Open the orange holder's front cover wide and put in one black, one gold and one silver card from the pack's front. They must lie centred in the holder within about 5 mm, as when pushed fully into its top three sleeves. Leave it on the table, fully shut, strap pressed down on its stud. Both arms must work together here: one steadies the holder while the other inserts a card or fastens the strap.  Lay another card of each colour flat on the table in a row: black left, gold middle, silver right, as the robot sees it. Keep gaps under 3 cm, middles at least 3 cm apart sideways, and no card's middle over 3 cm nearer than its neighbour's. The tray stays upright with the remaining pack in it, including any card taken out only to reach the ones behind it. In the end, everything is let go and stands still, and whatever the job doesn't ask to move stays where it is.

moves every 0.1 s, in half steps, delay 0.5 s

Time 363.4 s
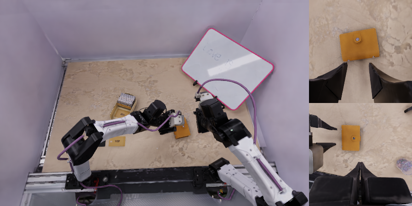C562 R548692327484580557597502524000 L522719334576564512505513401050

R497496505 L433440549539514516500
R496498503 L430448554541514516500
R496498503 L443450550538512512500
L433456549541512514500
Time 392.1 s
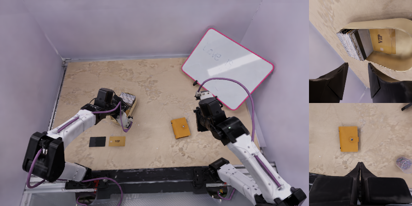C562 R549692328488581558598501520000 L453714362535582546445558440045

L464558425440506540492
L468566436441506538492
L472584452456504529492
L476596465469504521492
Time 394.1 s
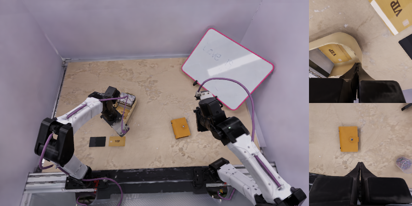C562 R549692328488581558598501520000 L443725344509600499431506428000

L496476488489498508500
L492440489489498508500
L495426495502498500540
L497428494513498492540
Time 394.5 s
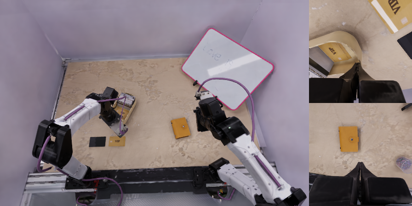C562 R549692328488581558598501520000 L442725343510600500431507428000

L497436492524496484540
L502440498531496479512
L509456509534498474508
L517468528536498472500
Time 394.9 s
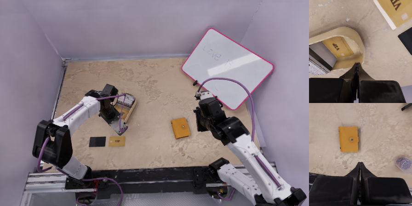C562 R549692328488581558598501520000 L442720345510599501431508428005

L527484552540496469500
L533498570544498469500
L536518571540498469500
L531526568538496472500
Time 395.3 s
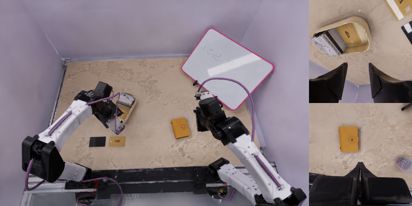C562 R549692328488581558598501520000 L443707345518597516432524431049

L526522563534496474500
L520514551527494479500
L513510543520496485500
L507514533513496490500
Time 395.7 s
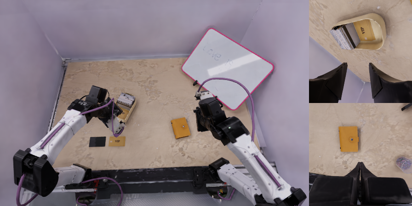C562 R549692328488581558598501520000 L447704350529589534436545438050

L503524522505496493500
L500534514499496494500
L500540510497496496500
L497542509497496496500
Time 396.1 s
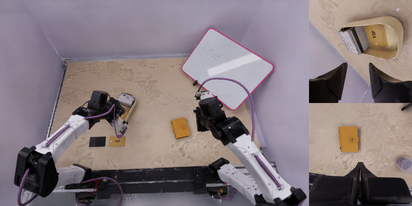C562 R549692328488581558598501520000 L450708356537581546441559445050

L497542509495496497500
L497534509495496497500
L497528507495496497500
L497524505495496497500
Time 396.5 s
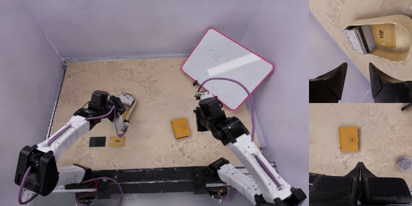C562 R549692328488581558598501520000 L451708358539577550442563448050

L494522503495496497500
L494524503495496497500
L494524501495496497500
L496522501496496499500
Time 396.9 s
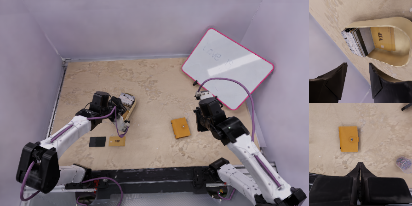C562 R549692328488581558598501520000 L452711359539577550442563448050

L498514500
L500504502
hold
hold
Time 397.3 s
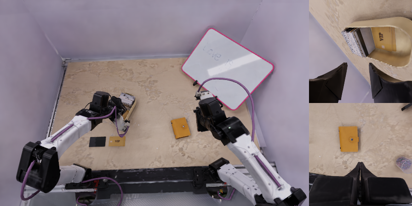C562 R549692328488581558598501520000 L452711359540577550443564448050

hold
hold
L506502511
L514500524500496500500
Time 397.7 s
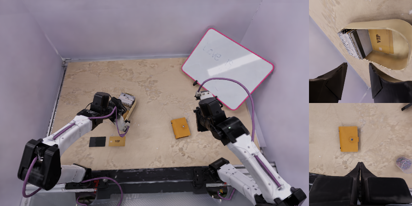C562 R549692328488581558598501520000 L451714360539577550444563446050

L514498524
L512486524
L510486523508498499500
L509498521508500501500
L507500519508500501500
L506510513506500501500
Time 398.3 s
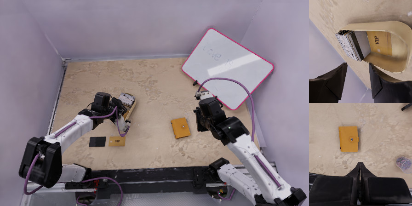C562 R549692328488581558598501520000 L451717360539579548445561444050

L506512509506500501500
L503518506
L503518504
L503514504
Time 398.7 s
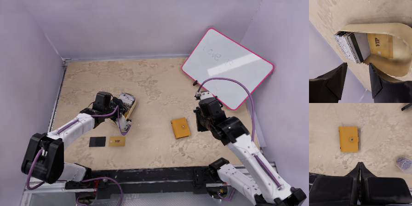C562 R549692328488581558598501520000 L452718361539578548446562443050

L503512506
L503510506
L503508506
L503506504
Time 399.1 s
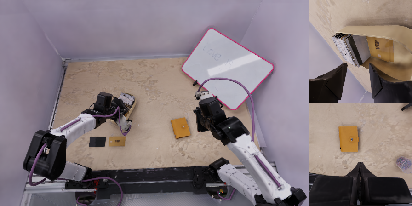C562 R549692328488581558598501520000 L452721362539578549446563444050

L503502504
hold
hold
hold
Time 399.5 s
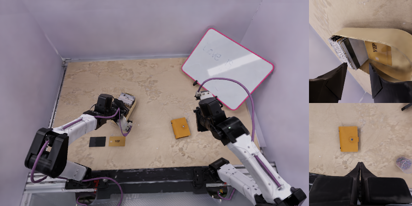C562 R549692328488581558598501520000 L452723362539577550446563444050

hold
hold
hold
hold
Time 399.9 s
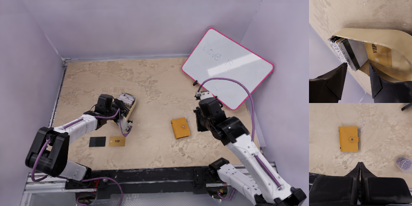C562 R549692328488581558598501520000 L452724363540577550446564444050

hold
L500502502
L503504504
L503504504
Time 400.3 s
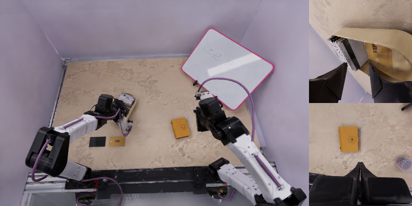C562 R549692328488581558598501520000 L452724363539577551446563445050

hold
L500496502
L500496502
L500496502
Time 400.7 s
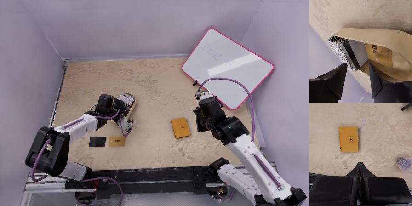C562 R549692328488581558598501520000 L452724363538577551446563445050

L500496502
L500496502
L500496502
L500496502
L500496502
L500496502
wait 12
L500494502
L500492502
L502492502
L502492502
L502494502
L500494500
L500496500
hold
hold
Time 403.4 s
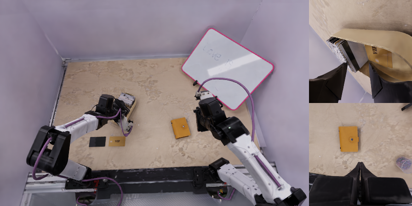C562 R549692328488581558598501520000 L453724363538577551446563445050

hold
hold
hold
hold
hold
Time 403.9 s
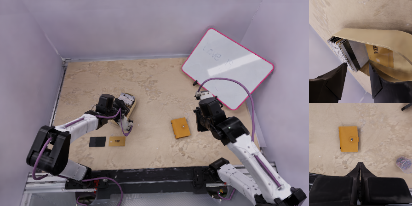C562 R549692328488581558598501520000 L453724363538577551446563445050

hold
L500500500500500500495
L502500500500500500495
L500500500500500500492
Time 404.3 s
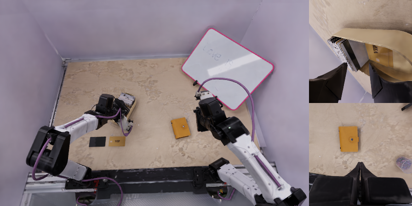C562 R549692328488581558598501520000 L453724363538577550446563445050

L500500500500500500492
L500500500500500500492
L500500500500500500492
L500500500500500500492
L500500500500500500493
hold
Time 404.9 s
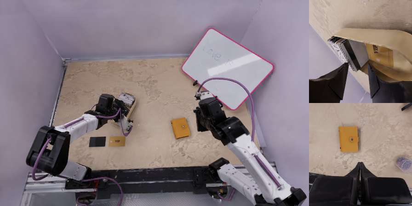C562 R549692328488581558598501520000 L453724363538577550446563445043

hold
hold
hold
hold
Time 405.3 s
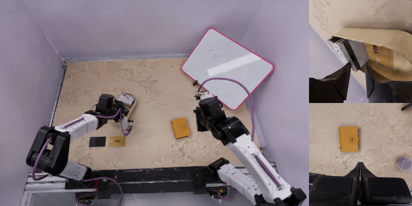C562 R549692328488581558598501520000 L453724363538577550446563445032

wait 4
L497502494
L496502488
L494504485
L493508479
L492518475496500503495
L492522473494500503495
L493520479496500503492
L493518483496500501495
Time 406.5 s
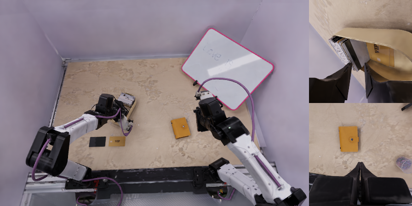C562 R549692328488581558598501520000 L453723364539577551446564445030

L494514485
L494512487
L496508486496500501515
L498506486496500501515
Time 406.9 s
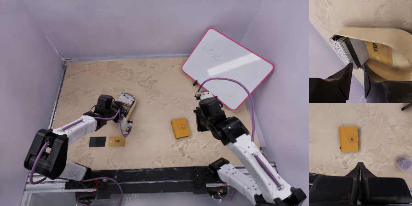C562 R549692328488581558598501520000 L452722362539576551446564445024

L498510490496500503511
L499512496
L500512498
L498512498
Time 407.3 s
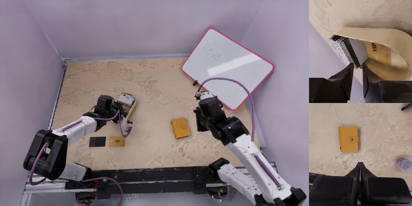C562 R549692328488581558598501520000 L452722362539576552446564446023

L498512498
L498512498
L498512498
L498512498
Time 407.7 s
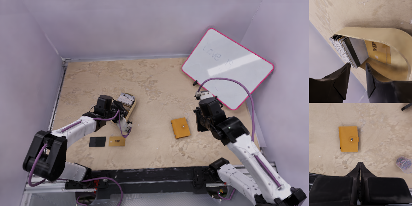C562 R549692328488581558598501520000 L452722361539576551446564446035

L498512498
L498510498
L498510498
L498506498
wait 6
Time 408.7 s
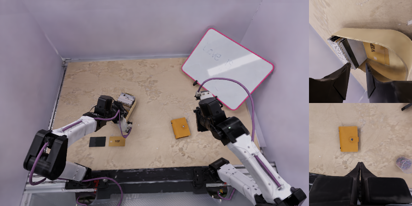C562 R549692328488581558598501520000 L452723361538577550446563445035

L504504499495498493500
L508508499490494487500
L512510496483490482495
L515508496480488477495
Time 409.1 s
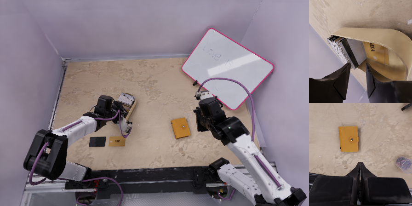C562 R549692328488581558598501520000 L452723361538577551446563444035

L515504494479486473492
L515502490477486471494
L516504485477486471492
L514504486475486472492
L512502486475486472492
L510502486475486472492
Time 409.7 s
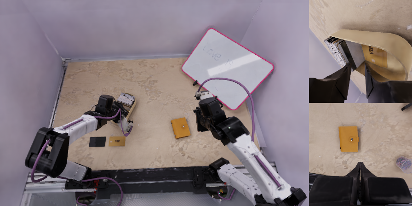C562 R549692328488581558598501520000 L453725361540578547451562438030

L509500491482488477494
L507500491487492482500
L505500493490496487494
L503498495492496489495
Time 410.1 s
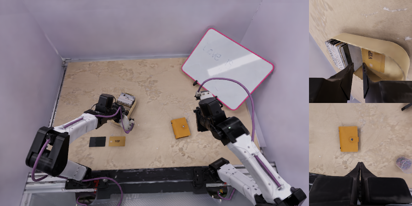C562 R549692328488581558598501520000 L455725359544578543460561431020

L502498498494498491495
L502498500494498491495
L502496500497498492500
L504498499497500494500
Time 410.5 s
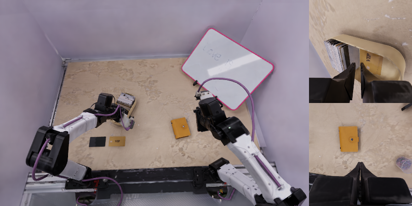C562 R549692328488581558598501520000 L455725358548578540467559426012

L504498499
hold
L500500500500500500506
hold
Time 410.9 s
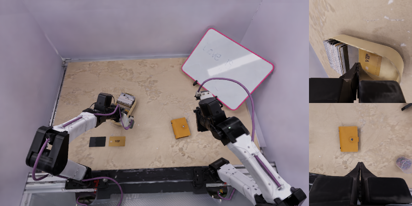C562 R549692328488581558598501520000 L455725358549577539470558424000

hold
hold
hold
hold
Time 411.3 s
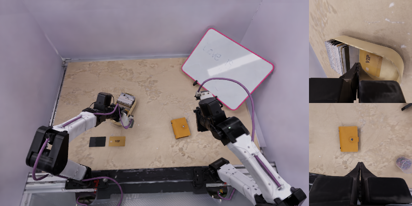C562 R549692328488581558598501520000 L456725358551577538471558424000

L498472498
L498442498
L495436507512504510540
L494436515523510519540
L490454516531516528540
L485470519534520535512
L488468524537522539507
L490462526541524540500
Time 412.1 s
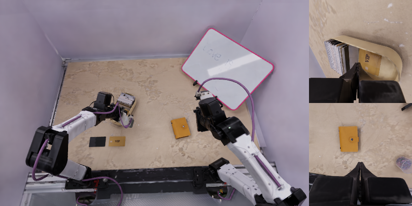C562 R549692328488581558598501520000 L456723358551578537471556423005

L493464521533518531500
L497466517528512522500
L498470514520508513500
L500472512518506509500
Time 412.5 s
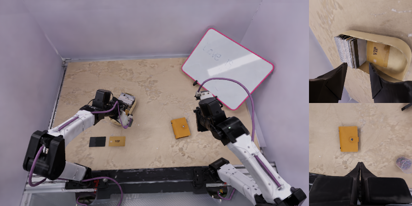C562 R549692328488581558598501520000 L454718360546578542462560430050

L502474510515504506500
L503474508515504506500
L503476508513502504500
L503486504509502503500
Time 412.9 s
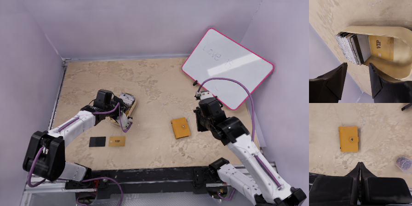C562 R549692328488581558598501520000 L453717362540580546449560439050

hold
L498506498
L499508496
L499510494
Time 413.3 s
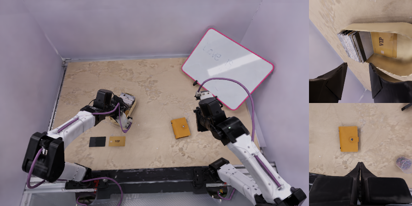C562 R549692328488581558598501520000 L453715363539578549447562442050

L499508494
L499506496
hold
hold
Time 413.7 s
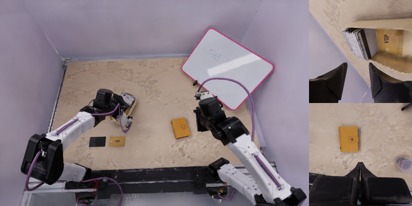C562 R549692328488581558598501520000 L453713364538577551446564445050

hold
L502516500
L502530500
L502530500
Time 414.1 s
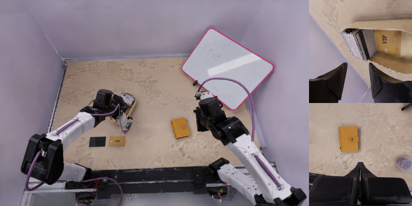C562 R549692328488581558598501520000 L453714363538577551446563445050

L502534500498502500500
L503534504
L503534504500504500500
L502534502
L503530504
L503526506
L503522506
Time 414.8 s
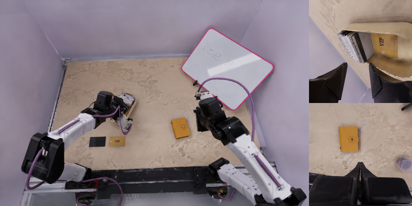C562 R549692328488581558598501520000 L453717363538577551446563445050

L503522504
L502520502
L502518502
L502516500
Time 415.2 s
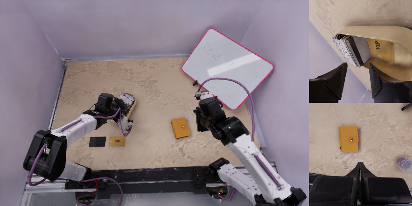C562 R549692328488581558598501520000 L453720362538577551445563445050

L502514500
L502514500
L502514500
L502514498
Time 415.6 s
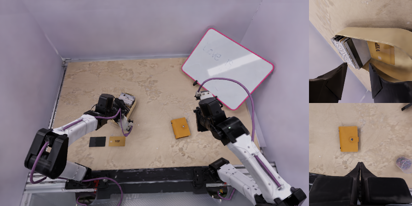C562 R549692328488581558598501520000 L453722363538577551445564446050

L500508498
hold
hold
hold
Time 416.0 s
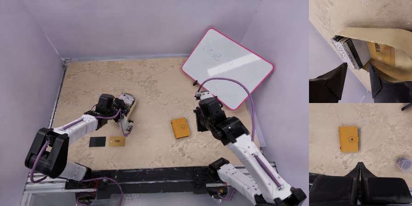C562 R549692328488581558598501520000 L453722363538577552445564446050

hold
hold
hold
L500500500500500500495
